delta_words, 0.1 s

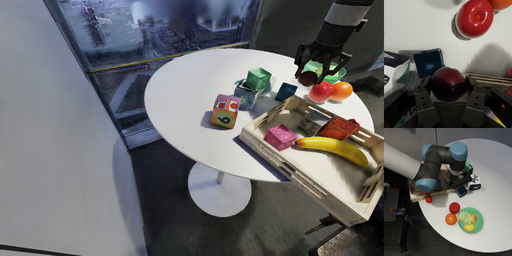R 390 260 476, 0 100 0, 69 0 -72, 51. Camera 378, 0 73 68, 100 1 0

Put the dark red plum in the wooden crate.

R left 1 up 3 near 6 tipaway 0 close 40
